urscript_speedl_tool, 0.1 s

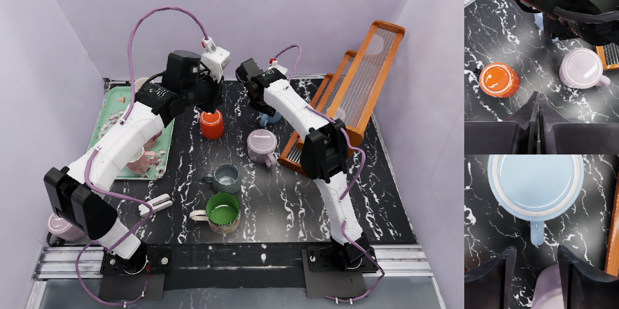R 115 735 618, 31 78 55, 88 -2 -48, 46. L -37 567 514, 55 52 65, 78 -5 -62, 0. Camera 852, -1 86 51, 100 1 0

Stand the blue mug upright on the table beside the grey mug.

speedl(in_tool([-0.086, -0.005, 0.161, 0.04, 0.03, 0.04]), a=5) # right
rq_move(120) # right
speedl(in_tool([-0.005, 0.035, -0.037, -0.34, -0.11, -0.99]), a=5) # left
rq_move(255) # left
